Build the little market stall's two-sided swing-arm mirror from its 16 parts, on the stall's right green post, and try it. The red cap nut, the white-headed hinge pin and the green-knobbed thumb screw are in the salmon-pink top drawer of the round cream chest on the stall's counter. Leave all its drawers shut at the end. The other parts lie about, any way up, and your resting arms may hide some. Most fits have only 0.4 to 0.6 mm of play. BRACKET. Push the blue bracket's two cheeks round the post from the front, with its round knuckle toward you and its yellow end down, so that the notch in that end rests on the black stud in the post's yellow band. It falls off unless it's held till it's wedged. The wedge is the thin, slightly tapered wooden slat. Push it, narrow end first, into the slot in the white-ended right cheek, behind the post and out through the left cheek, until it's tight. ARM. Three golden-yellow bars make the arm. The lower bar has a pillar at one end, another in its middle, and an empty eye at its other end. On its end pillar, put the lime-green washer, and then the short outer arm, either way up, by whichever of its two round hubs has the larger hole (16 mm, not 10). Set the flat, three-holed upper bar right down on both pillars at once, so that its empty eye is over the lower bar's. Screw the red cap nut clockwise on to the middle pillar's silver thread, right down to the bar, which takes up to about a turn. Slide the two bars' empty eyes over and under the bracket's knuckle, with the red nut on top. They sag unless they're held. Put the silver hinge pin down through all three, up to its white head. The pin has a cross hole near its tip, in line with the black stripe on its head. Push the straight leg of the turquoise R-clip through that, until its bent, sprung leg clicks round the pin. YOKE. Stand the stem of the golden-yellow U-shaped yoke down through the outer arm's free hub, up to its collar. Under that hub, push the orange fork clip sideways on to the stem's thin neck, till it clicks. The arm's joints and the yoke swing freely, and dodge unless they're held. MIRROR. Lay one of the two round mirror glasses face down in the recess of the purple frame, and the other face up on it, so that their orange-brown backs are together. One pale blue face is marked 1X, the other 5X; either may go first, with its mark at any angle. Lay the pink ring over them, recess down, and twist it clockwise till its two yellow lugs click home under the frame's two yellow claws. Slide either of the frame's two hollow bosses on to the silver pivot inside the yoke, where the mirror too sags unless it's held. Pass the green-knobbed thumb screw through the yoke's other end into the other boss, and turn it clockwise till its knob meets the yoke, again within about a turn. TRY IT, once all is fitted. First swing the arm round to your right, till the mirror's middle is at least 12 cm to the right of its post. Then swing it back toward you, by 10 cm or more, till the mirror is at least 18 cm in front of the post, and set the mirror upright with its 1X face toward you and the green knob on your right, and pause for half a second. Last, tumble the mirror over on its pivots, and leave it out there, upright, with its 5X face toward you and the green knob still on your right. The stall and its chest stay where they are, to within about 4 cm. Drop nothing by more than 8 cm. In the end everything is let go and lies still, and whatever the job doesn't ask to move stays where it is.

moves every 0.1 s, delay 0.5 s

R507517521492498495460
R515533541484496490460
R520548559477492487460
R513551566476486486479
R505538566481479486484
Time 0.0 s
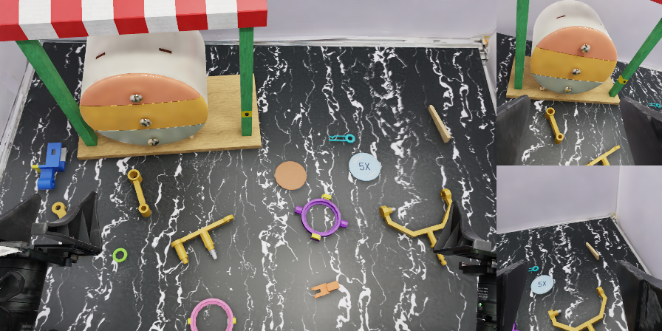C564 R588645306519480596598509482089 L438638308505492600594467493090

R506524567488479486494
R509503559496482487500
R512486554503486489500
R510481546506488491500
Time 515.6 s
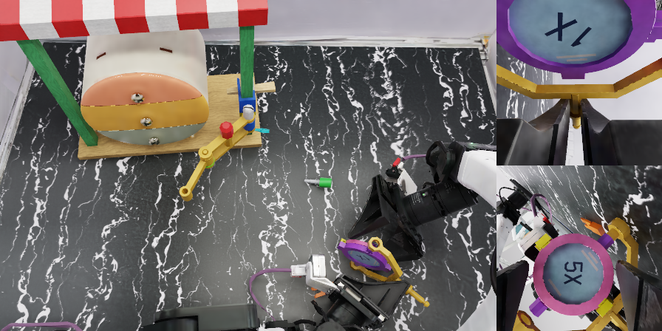C564 R556697309423562485563571469089 L568694292566500575499400500011

R508494500498497499500
R508494500
R509494502
R510495504
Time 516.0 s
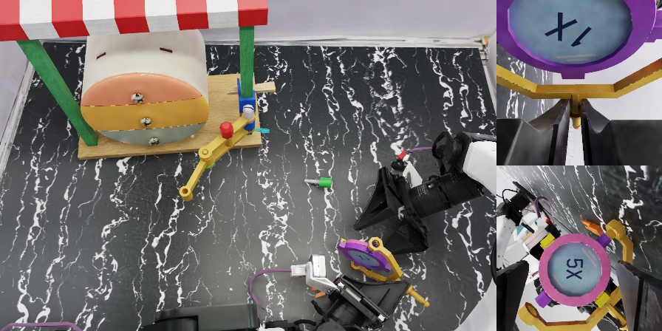C564 R559696313423562485563571469089 L568694292566500575499400500011

R509495503
R508495500
R506495498
R504496496
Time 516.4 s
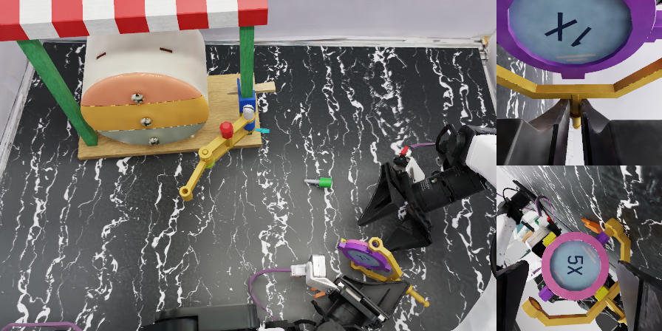C564 R560695314423562484563571469089 L568694292566500575499400500011

R504496496
R504497497
R504497497
R503497498
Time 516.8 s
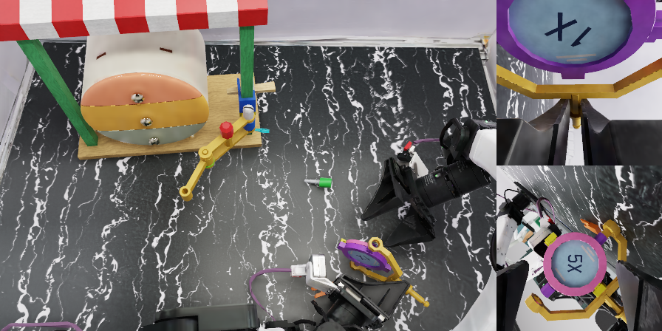C564 R562695316423562484563571469089 L568694292566500575499400500011

R502498498
R501499498
hold
hold
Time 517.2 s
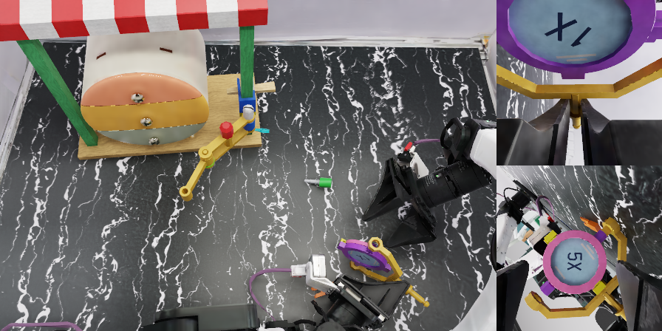C564 R562694315423562484564571469089 L568694292566500575500400500011

hold
hold
R495502508514497504500
R490503516527493507500
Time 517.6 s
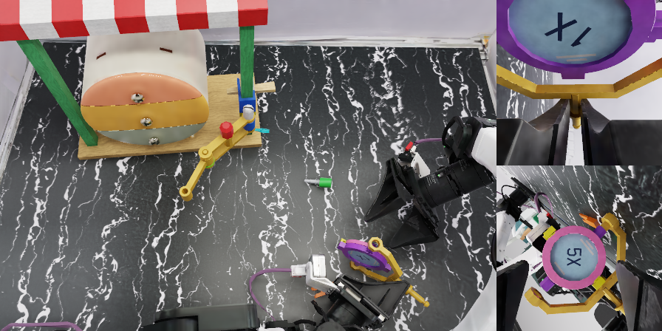C564 R563693315424562482565570469089 L568694292566500575500400500011

R485505524540490511500
R482504530550488513500
R479501534556486515500
R477500537561484515500
R477499539563483515460
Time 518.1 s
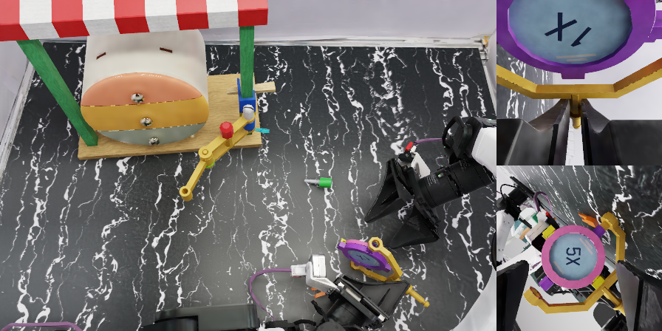C564 R563694316424563484565572474089 L568694292566500575500400500011

R477499540563483515460
R477496541564482515463
R477494542566482515490
R477492540567481514494
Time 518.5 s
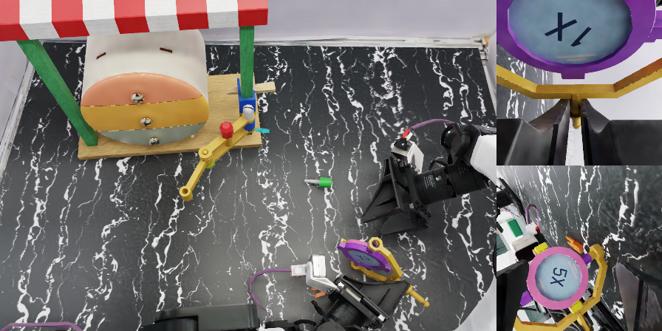C564 R560697322419559501559580513089 L568694292566500575500400500011

R477489540568481514500
R477486540568480513500
R476486539568479513500
R480487528552484511500
